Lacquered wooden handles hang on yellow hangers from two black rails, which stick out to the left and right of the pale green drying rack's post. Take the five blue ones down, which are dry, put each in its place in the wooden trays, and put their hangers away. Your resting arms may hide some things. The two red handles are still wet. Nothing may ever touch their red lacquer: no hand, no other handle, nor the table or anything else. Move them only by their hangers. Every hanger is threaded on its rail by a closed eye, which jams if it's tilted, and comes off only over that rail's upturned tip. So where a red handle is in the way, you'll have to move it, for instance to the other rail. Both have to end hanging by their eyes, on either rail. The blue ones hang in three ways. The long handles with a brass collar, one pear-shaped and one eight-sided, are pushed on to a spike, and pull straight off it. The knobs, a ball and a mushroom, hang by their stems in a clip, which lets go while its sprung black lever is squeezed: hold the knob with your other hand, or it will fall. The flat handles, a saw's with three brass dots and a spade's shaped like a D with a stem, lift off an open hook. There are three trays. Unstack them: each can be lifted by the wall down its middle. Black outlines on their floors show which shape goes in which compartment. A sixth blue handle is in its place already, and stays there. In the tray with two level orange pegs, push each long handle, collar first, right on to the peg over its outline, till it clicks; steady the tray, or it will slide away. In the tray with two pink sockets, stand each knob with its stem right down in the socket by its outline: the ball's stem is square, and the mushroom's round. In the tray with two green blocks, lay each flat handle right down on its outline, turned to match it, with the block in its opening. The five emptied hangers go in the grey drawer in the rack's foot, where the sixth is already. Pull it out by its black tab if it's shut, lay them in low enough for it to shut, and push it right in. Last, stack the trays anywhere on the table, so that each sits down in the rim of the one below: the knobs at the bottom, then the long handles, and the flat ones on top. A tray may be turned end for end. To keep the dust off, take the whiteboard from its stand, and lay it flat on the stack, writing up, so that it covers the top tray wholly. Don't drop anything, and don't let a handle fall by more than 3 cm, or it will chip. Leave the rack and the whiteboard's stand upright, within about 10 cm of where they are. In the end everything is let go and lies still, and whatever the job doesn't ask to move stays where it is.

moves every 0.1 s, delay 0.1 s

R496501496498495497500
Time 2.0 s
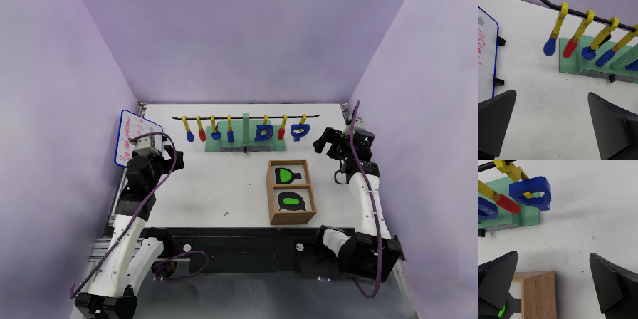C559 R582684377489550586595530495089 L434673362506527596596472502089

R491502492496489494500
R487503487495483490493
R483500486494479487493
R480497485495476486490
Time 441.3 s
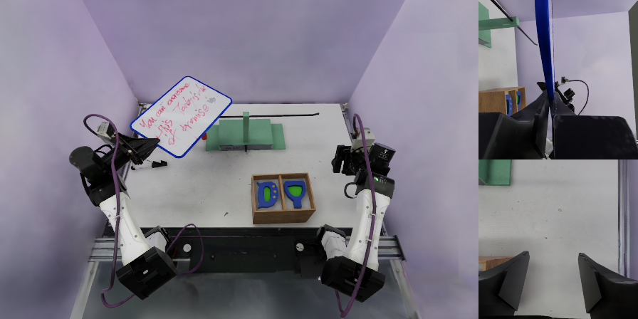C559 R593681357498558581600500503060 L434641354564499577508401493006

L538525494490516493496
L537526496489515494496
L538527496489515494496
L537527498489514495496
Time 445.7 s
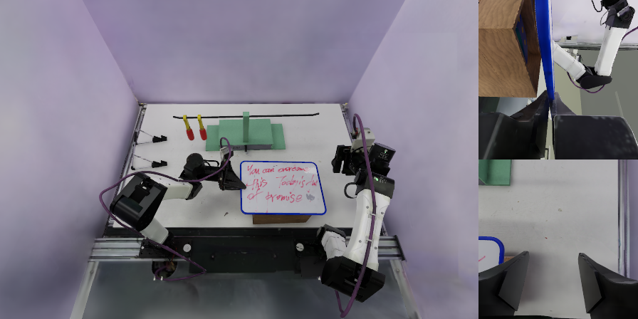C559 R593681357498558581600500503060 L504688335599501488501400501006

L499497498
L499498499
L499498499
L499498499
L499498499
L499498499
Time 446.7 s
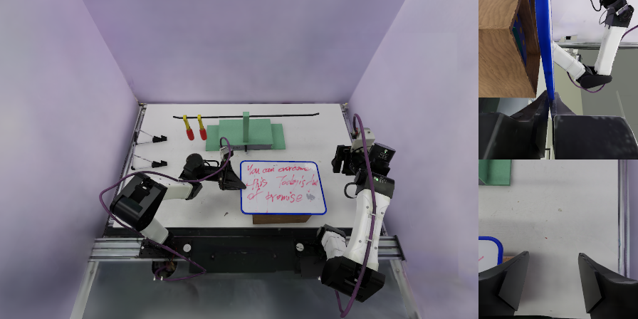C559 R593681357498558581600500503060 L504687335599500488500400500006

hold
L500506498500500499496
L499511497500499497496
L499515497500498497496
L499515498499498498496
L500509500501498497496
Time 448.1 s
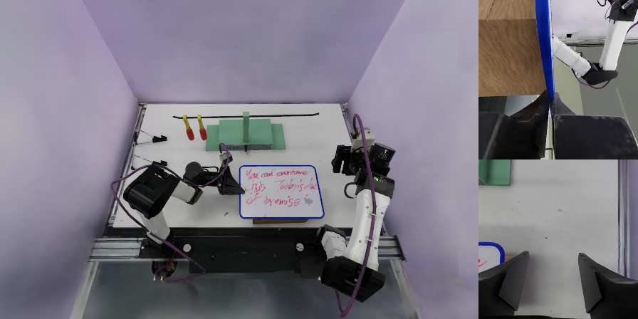C559 R593681357498558581600500503060 L503694333599496488496400499006

L502504503
L502504503498498501496
L502504503
L501504503
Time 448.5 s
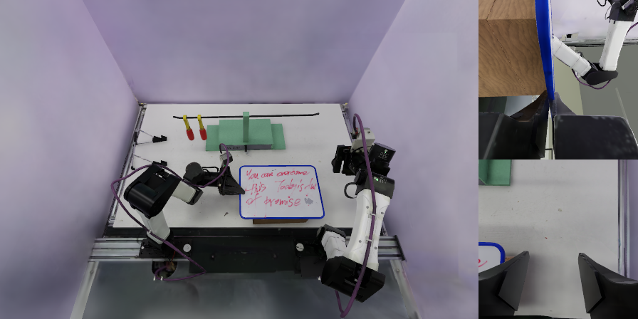C559 R593681357498558581600500503060 L503694333599496488496400499006

L501503503
L500502502
L500502502
L500501502
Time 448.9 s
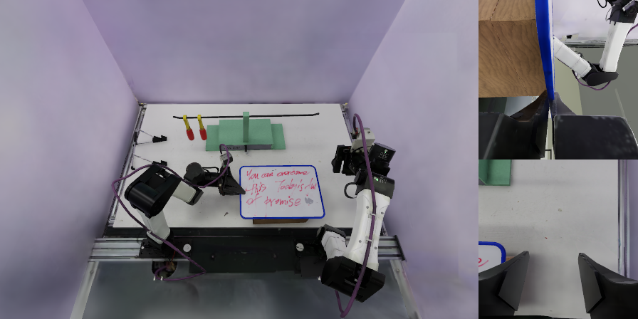C559 R593681357498558581600500503060 L503695333599497489496400499006

L500501502
L500501502
hold
hold
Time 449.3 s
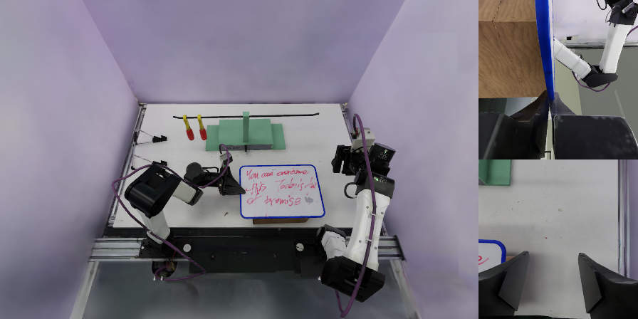C559 R593681357498558581600500503060 L503695334599497490497400500006

hold
L500501500500500500522
L500501500500500500522
L500500499500501500520
L500500498
L499500497
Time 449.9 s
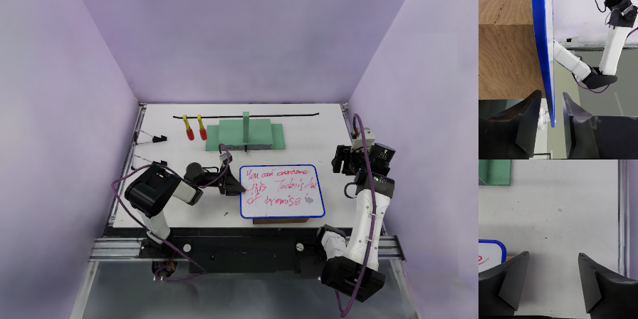C559 R593681357498558581600500503060 L503695334600497491497400500027

L499500498
L499500498
L489500497500502501500
L479500497500502502500
L466499497500501503500
L458496496501500503500
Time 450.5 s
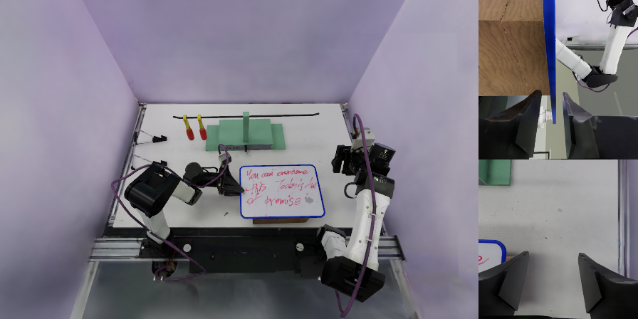C559 R593681357498558581600500503060 L502696334600497490498400501027

L467494494502502502500
L473485492502503502519
L477477492500504502519
L480470493499503501529
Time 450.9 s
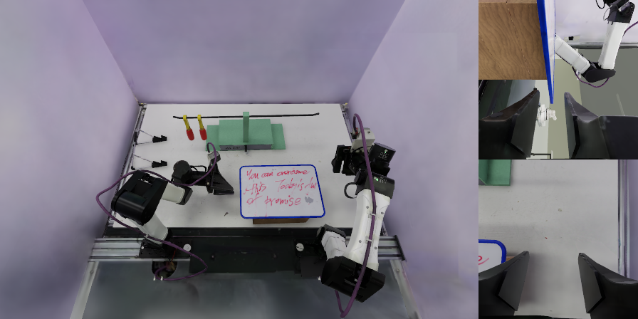C559 R593681357498558581600500503060 L491693335600500492500400500038

L484466495500502501516
L492478497498502501511
L496488500496502502500
L497495501497501501500
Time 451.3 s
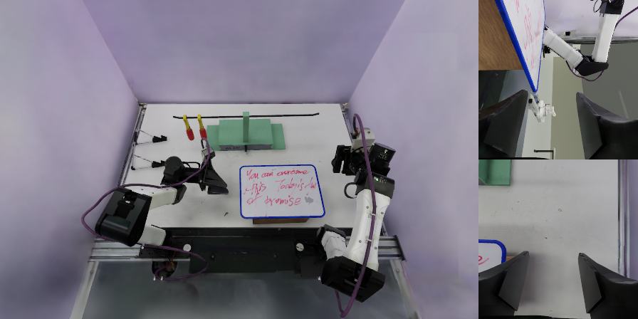C559 R593681357498558581600500503060 L487685333600500491500400498060

L497498502
L498496502
L498496503
L498496502
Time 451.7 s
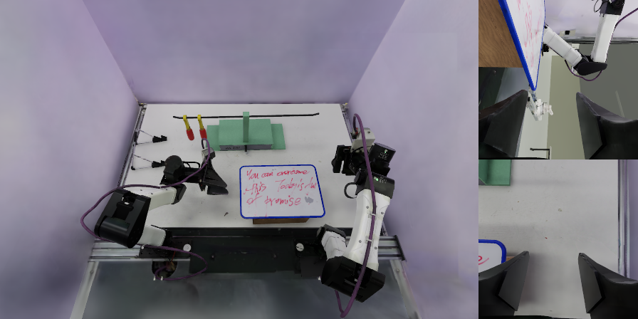C559 R593681357498558581600500503060 L487685333599501490501400500060

L499496502
L499497501
L500498500
hold
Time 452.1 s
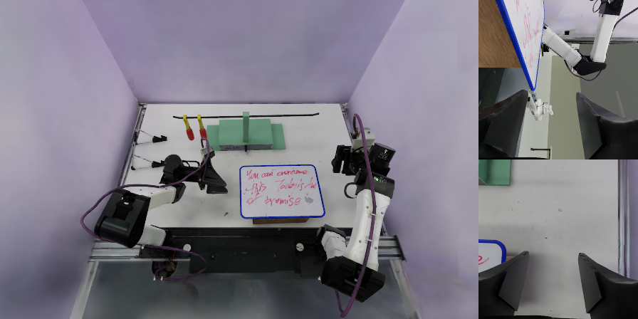C559 R593681357498558581600500503060 L487684333599501490501400500060

hold
hold
hold
hold
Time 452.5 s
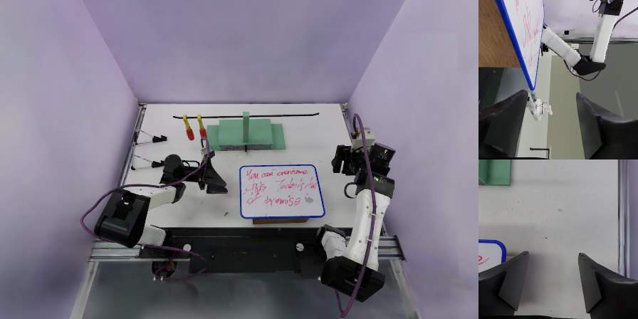C559 R593681357498558581600500503060 L487684333599501490501400500060

hold
hold
hold
hold
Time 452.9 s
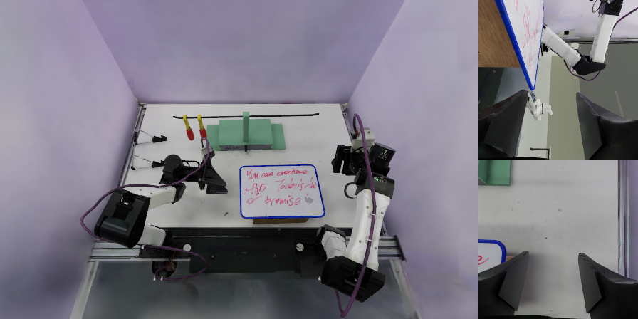C559 R593681357498558581600500503060 L487684333599501490501400500060

hold
hold
hold
hold
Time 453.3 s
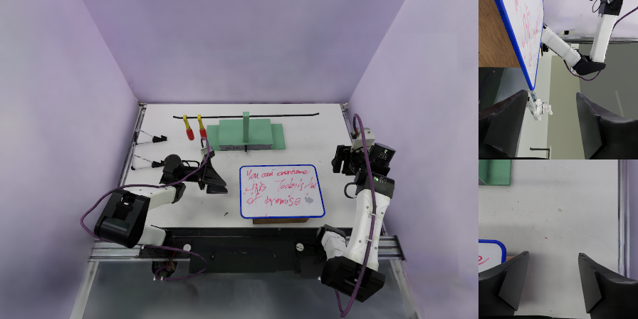C559 R593681357498558581600500503060 L487684333599501490501400500060

done
